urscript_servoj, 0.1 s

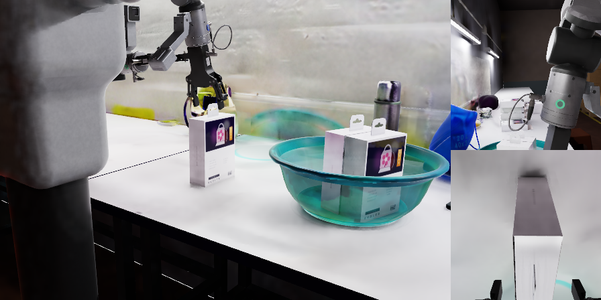R joints 129 13 -129 -104 13 -10 54, 396 -19 199, 26 0 -96, 2 100 0, 69. L joints -67 61 90 -84 -88 -24 -70, 414 96 305, -3 -99 12, -100 2 0, 69. Camera -368 -654 333, 77 59 -25, 61 -80 0
servoj([2.2490, 0.2198, -2.2527, -1.8206, 0.2238, -0.1823, 0.9425]) # right
rq_move(5) # right
servoj([-1.1715, 1.0566, 1.5659, -1.4740, -1.5354, -0.4148, -1.2175]) # left
rq_move(5) # left

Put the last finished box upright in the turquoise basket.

servoj([2.2040, 0.2302, -2.2403, -1.8164, 0.1871, -0.1660, 0.9532]) # right
rq_move(1) # right
rq_move(3) # left
